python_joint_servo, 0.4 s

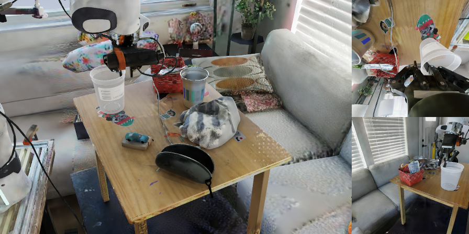R joints 33 -24 -20 -139 17 120 -88, 413 166 128, -4 39 -92, -100 -8 1, 31. Camera 417 -823 647, 13 80 -58, 99 -16 0
arm.servo_j([0.573, -0.412, -0.352, -2.424, 0.301, 2.087, -1.540])
arm.gripper.move(0.031)

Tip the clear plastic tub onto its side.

arm.servo_j([0.572, -0.428, -0.353, -2.447, 0.333, 2.099, -1.566])
arm.gripper.move(0.000)
